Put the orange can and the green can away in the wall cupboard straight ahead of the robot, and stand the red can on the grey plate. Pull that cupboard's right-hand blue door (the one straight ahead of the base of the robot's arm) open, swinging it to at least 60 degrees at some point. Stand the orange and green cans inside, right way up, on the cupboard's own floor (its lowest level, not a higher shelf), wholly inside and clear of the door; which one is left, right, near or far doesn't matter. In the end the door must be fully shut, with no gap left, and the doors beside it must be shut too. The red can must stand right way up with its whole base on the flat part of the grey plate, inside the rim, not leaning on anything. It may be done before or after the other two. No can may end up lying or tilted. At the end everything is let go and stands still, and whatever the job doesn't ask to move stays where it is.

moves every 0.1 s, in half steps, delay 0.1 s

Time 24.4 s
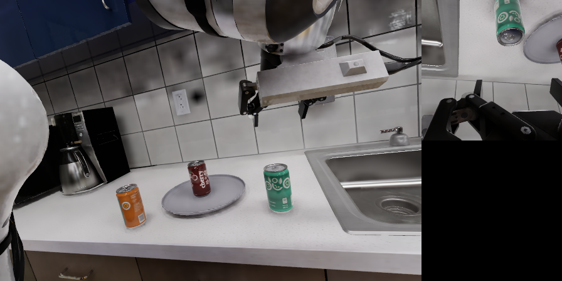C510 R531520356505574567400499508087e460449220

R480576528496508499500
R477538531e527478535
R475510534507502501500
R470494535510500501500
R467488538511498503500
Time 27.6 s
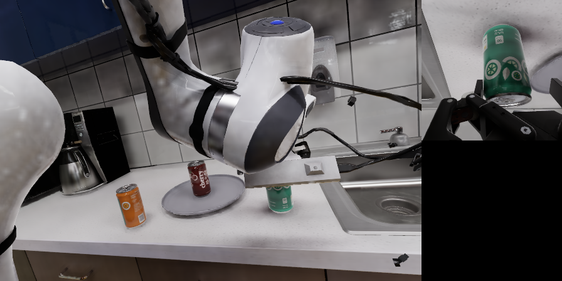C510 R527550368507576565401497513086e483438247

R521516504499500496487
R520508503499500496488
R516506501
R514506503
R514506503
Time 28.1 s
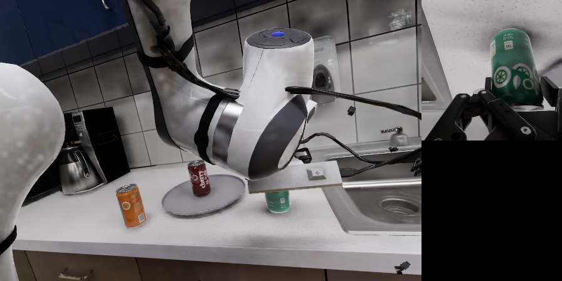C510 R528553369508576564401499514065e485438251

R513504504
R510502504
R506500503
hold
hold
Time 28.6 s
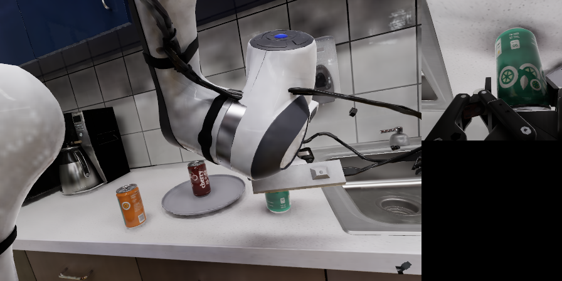C510 R530554369508576564401500513065e486438253

R500500497500500500490
R500500497500500500490
R500500497500500500460
R500500497500500500460
R499500499500500500460
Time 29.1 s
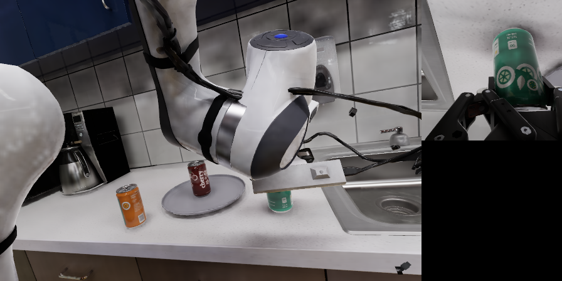C510 R530554369509576564401500513058e486438253

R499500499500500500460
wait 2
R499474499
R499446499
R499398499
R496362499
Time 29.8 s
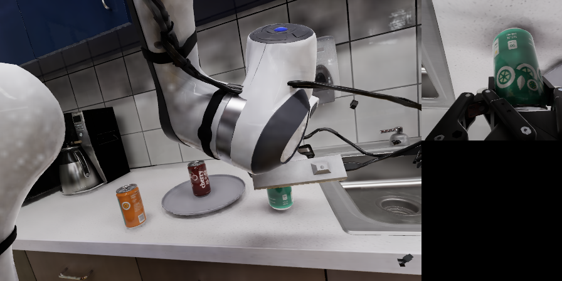C510 R531550369509576564401501512058e483437251

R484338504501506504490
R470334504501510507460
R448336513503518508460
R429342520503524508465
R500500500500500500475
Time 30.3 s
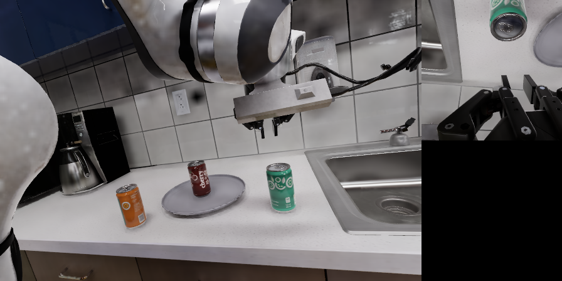C510 R529521372513576564401503517020e467433241

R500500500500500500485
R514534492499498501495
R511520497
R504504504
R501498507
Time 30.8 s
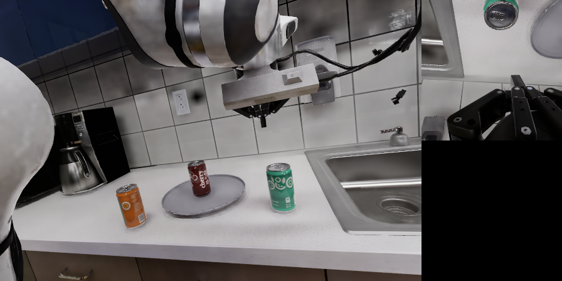C510 R528518371514576564402503519000e463432239

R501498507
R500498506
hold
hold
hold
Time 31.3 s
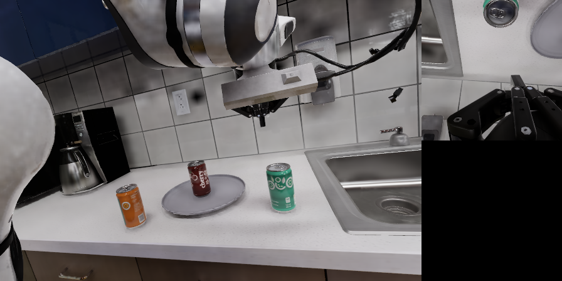C510 R528518372514576564402504518000e464432239

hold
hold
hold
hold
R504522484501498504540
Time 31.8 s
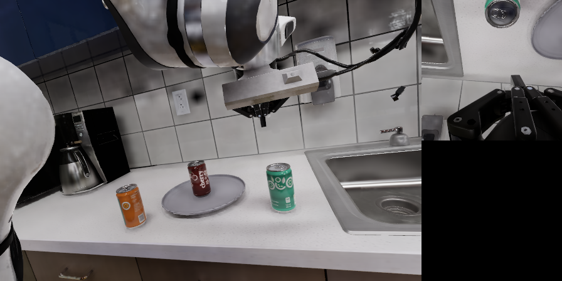C510 R528518372515576564402504518000e464432239

R507544470500496506540
R510566453500492506540
R510576445501488504540
R503564452503486503540
R494548463506486503540
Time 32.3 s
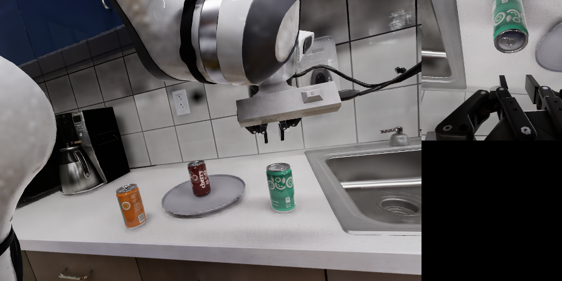C510 R532528365512578561402502518035e466434238

R487524484506488503540
R484508496507488501537
R484500504506490500528
R484498504503490500518
R484498504503492500509
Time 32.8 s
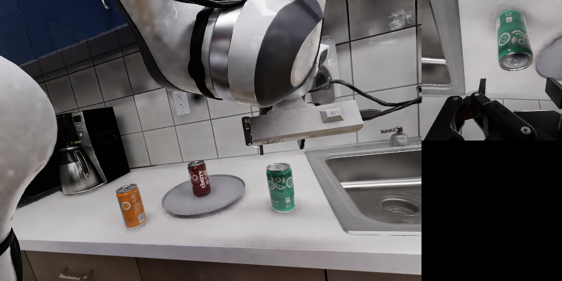C510 R533533361510577563401500516082e468437235

R486498503503492500500
R487498501503494500500
R489498500
R493498499
R496500496
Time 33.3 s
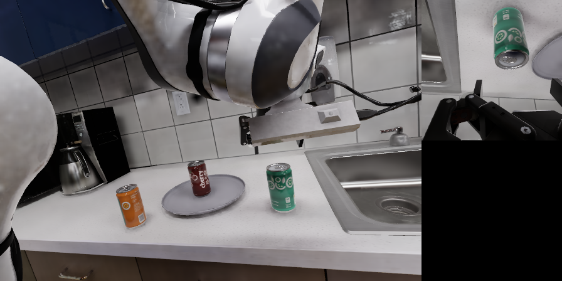C510 R531533362508577564401501512087e469438234

R500500494
R501502493
R501502496
hold
hold
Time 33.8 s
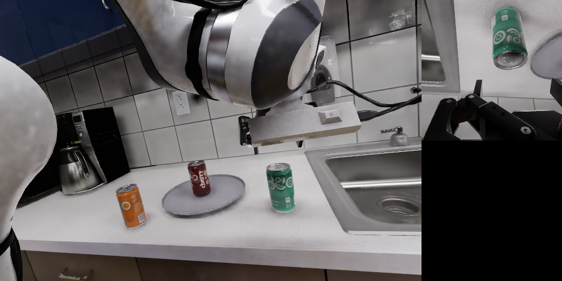C510 R531533362508576564401500512087e468439233

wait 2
R504524507
R506546514
R510578527
R513596538
R516596541
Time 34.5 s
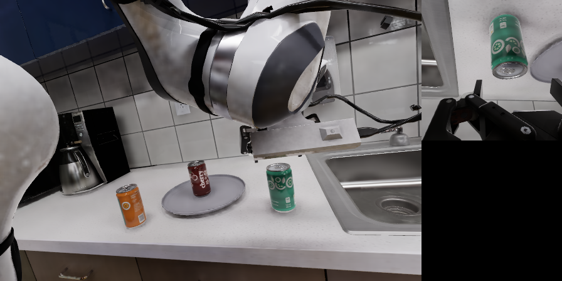C510 R530540363506576565401498512087e473440236

R521584538497500494500
R527558530496500493492
R530536521497502492492
R530516513497502492480
R527504507499504493487
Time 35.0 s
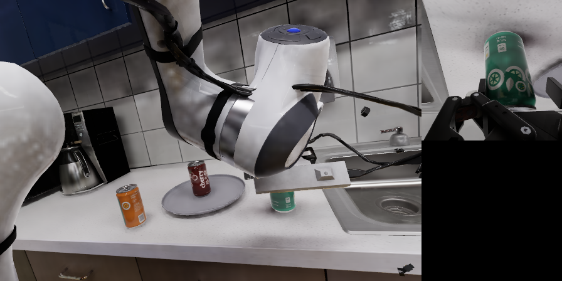C510 R529554368504576564401497511079e486441247

R524496504499504493488
R521494504499502493500
R520494506500502494500
R520494506500502494500
R517494506500502494500
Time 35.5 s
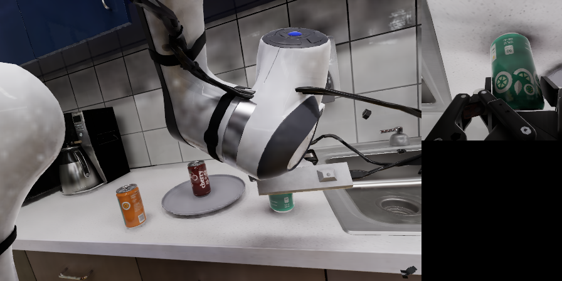C510 R530555368505577564401498511065e487440249

R513496504
R506498503
hold
hold
R501500499500502500490
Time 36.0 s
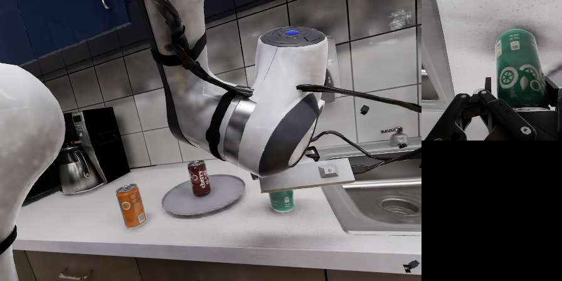C510 R532554369508577564401500511065e487439251

R500500497501502501490
R499500499501500501460
R497502500501500501460
R497502500501500501460
R497502500501500501460
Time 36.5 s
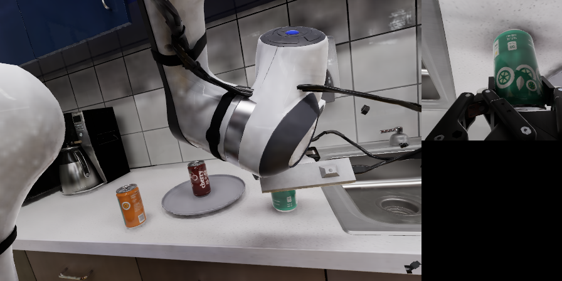C510 R533554369508577564401501512058e486439251

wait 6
R496474499
R496446499
R494398500
R496356501
R484330507501504501490
R475322511500508503490
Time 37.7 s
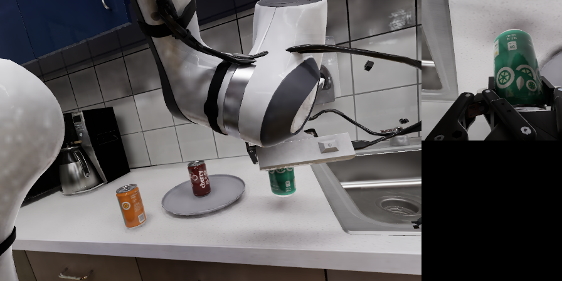C510 R533541369508576564401501512058e479437245

R450328524500516503490
R429340534500522503490
R411354544499528504490
R400368547496532504490
R405372541494530503490
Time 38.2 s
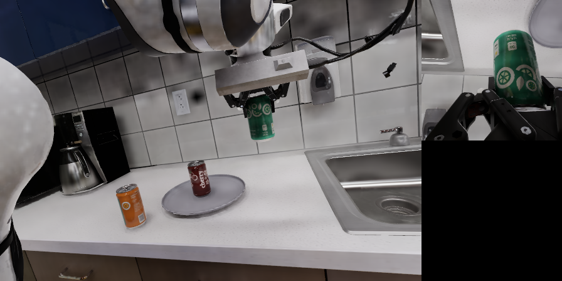C510 R526509376516574565403501523058e461432238

R415370537493528504490
R432364525493522504490
R446352520494518503490
R460340511494514503490e459502490
R466334506496510501490e470500496
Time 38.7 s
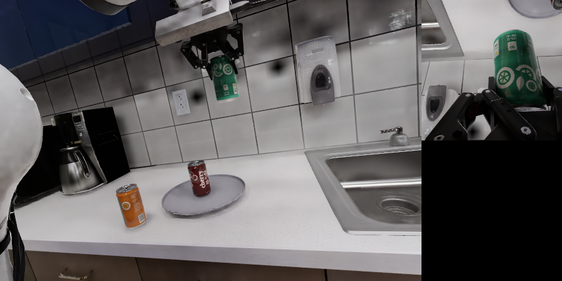C510 R512482384523575562406500535058e448428238

R470334504494506503490
R472336506494504503490
R469338511493502501490
R465338518492502503490
R462338524492502503490
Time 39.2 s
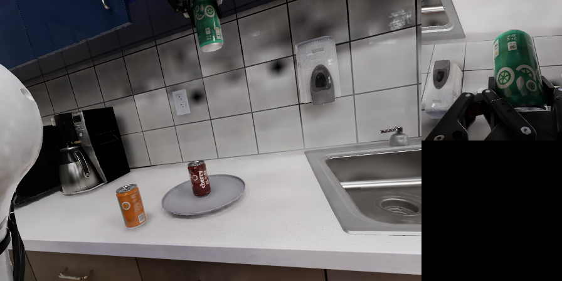C510 R508450383525574562407500537058e445429236

R463336528492502503490
R465336533492502503490
R466338537492502503490
R466336540490502501490
R463336542490502501490e489440624
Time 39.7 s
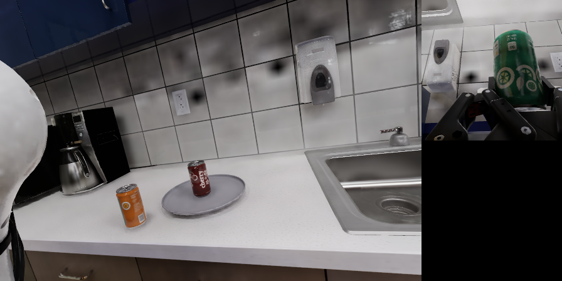C510 R503419383524573563407499537058e446425243

R463344545490502501490e487442634
R466352548490500501490
R477382565489500500490
R489408582487498499490
R497446591487498499490
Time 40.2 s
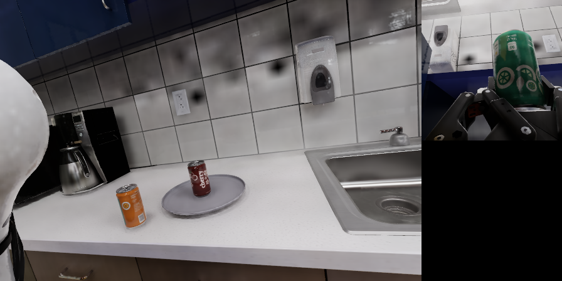C510 R500393385524573563408497538058e446419256

R501472592489498497490
R500490574490498499490
R493500552490498499490
R489502534492496500490
R484502524493496499490
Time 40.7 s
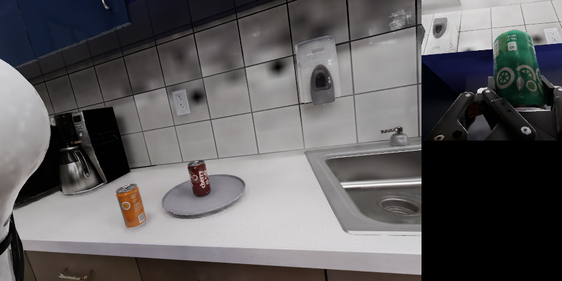C510 R501385395525575562408499539058e446415272

R483504520494496500490
R483508520493496499490
R484508521494496500490
R490506518
R494502511
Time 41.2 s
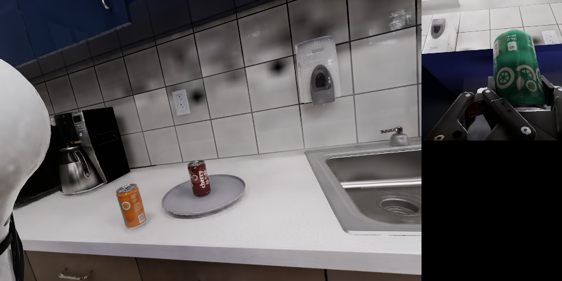C510 R500386397524576560407499537058e446415275

R500500503
R501498496
R501498493
R501500493
R501502493
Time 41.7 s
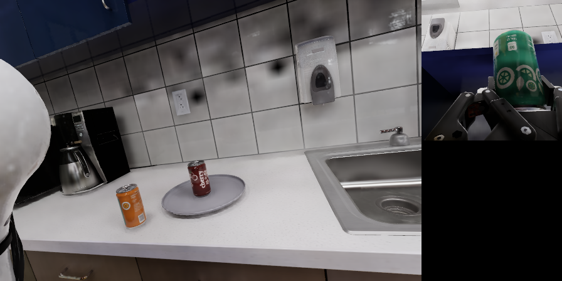C510 R499386399524576560407500537058e446415277

R501504496
R501504496
R500504497
R499504499
R499504499
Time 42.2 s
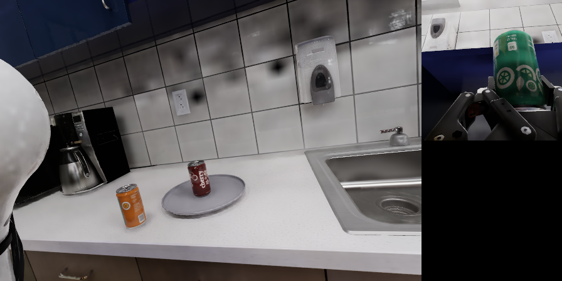C510 R500385398524576560407500537058e446415277

R497504500
R497504500
hold
hold
hold
hold
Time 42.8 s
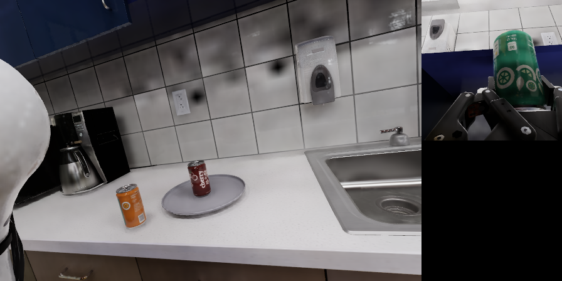C510 R499386398524577560407500537058e446415277

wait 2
R510498527
R517498551
R530498592
R544494626
R548492639
R548490639499504493490
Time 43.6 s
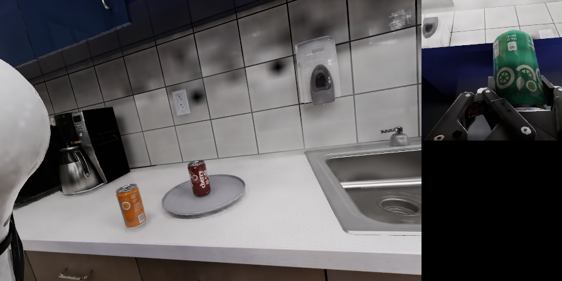C510 R502388407520577561407497536058e446415284

R541490623499504490490
R532490603499504490490
R520498571496502490490
R511504542497502492490
R504508521496502493490
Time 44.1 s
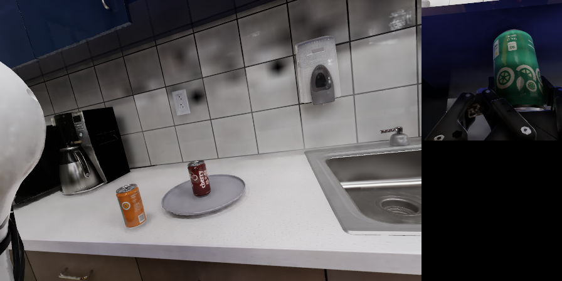C510 R508390425521576561407497536058e448418307

R500506506
R500504500
R500506500
R499510499
R497510497
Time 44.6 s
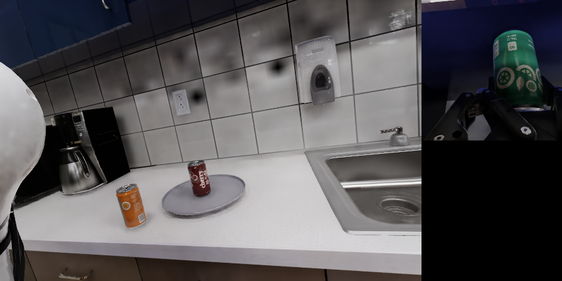C510 R509392428522577560407498537058e448419309

R494510494
R493510496
R493510496
R494510497
R494510497
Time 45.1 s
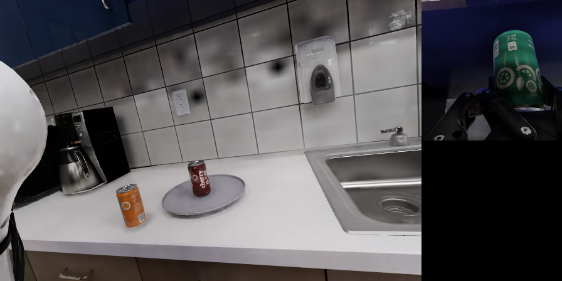C510 R509392428523576561407499536058e448418307

R494510497
R494510497
R496510496
R497508497
R497508497
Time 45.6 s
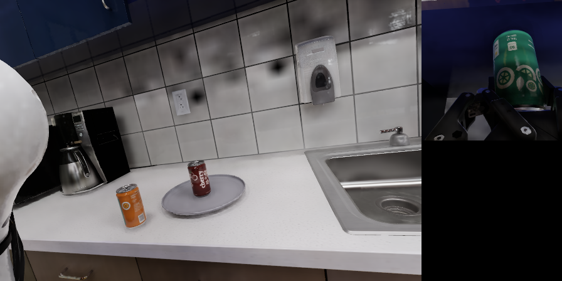C510 R509393428524576560407501536058e447418306

R499508499
R499508499
R499508499
R499508499499502501514
R499508499499502501507
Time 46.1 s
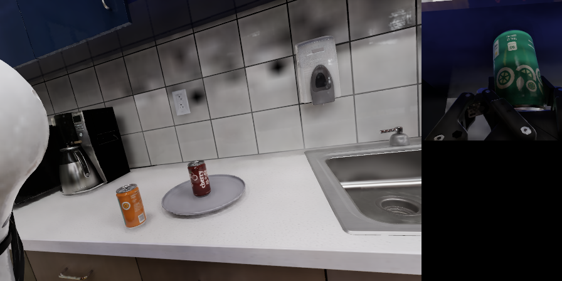C510 R509393428524576560407501537058e447418305

R499508499499502501529
R500506500499500501524
R492494472501500501520
R482484445503500500513
R465480402
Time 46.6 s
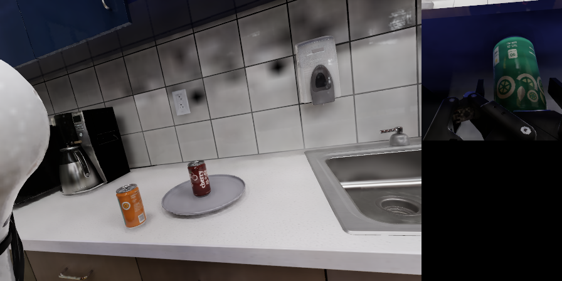C510 R509395427525577559407501538085e447417302

R448478368
R434482349506496503500
R427490339506496503500
R421520356503502503500
R418548376501508504500
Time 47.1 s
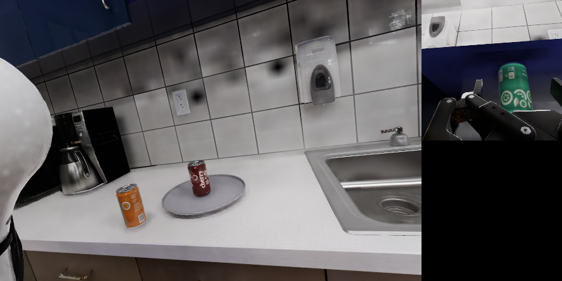C510 R502391404526577559408501539087e446415279

R419592417500518503500
R422624448499526501500
R426646477500534500500
R431656493500538500500
R435658500501540499500
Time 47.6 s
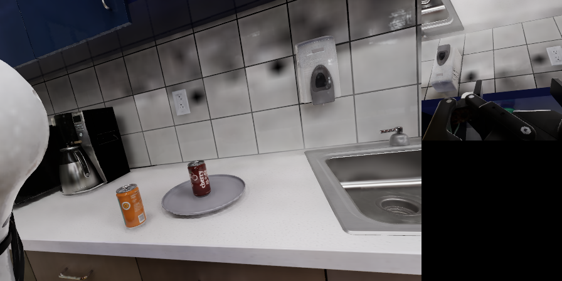C510 R486409391531579553414499551087e443419256

R439654499501540499500
R441650497501540499500
R443646494504538499500
R445644493504538499500e435514477
R445642490504536499500e435514483
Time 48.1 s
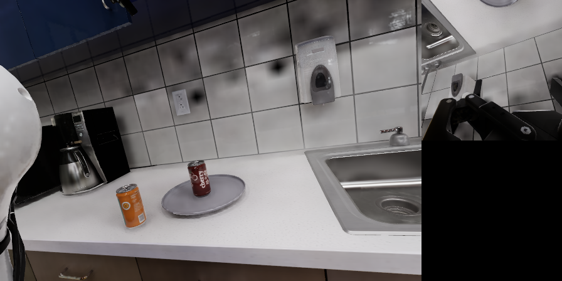C510 R471440391541581541428501570087e435422249

R445640487506534497500
R443638486506530497500
R442636484507528496500
R442634482507526496500
R441632480507522496500
